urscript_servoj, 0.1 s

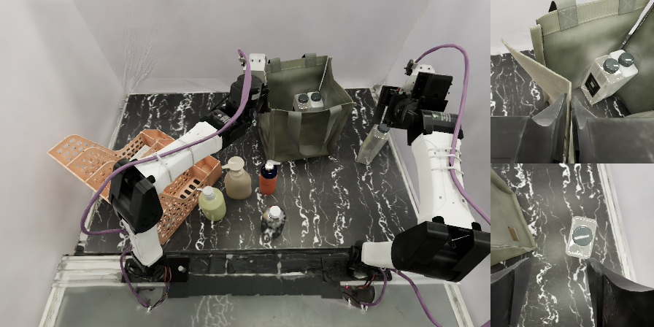R joints -14 78 80 -38 -1 0, 371 -389 269, 80 -17 -58, -21 -98 0, 61. L joints -42 106 96 -5 -21 -16, 451 -35 289, 92 -33 -22, -30 -94 16, 3. Camera -125 10 846, 51 2 -86, 0 -100 -2
servoj([-0.2387, 1.3568, 1.4040, -0.6713, -0.0172, -0.0011]) # right
rq_move(82) # right
servoj([-0.7306, 1.8486, 1.6779, -0.0810, -0.3729, -0.2714]) # left
rq_move(247) # left

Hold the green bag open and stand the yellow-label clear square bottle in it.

servoj([-0.2700, 1.4548, 1.3712, -0.5693, 0.0428, 0.0460]) # right
rq_move(80) # right
rq_move(255) # left
